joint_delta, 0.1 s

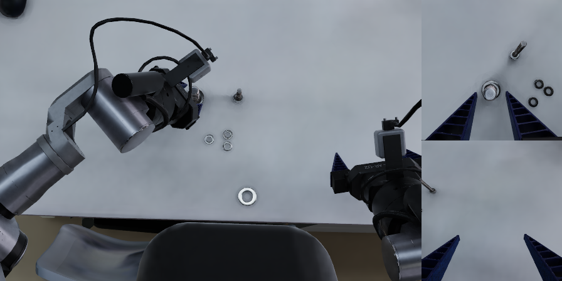R joints 21 -27 -3 -140 -28 66 -87, 308 -278 119, 66 12 -74, 18 -98 0, 103. L joints -37 32 -41 -93 42 61 93, 422 39 49, 34 -42 -84, -78 -63 0, 48. Camera 132 -5 1137, 18 0 -98, 3 -100 0

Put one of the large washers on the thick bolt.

L484519517441514552472501
